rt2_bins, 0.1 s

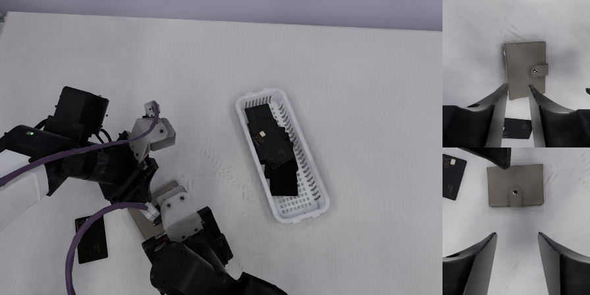R 238 66 78, 61 44 -66, 56 -83 -3, 61. L 332 146 72, 14 -58 -80, -81 -53 24, 31. Camera 138 0 752, 38 2 -92, 5 -100 0

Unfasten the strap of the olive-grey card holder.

0 128 128 128 128 127 128 77 128 128 128 128 128 128 168
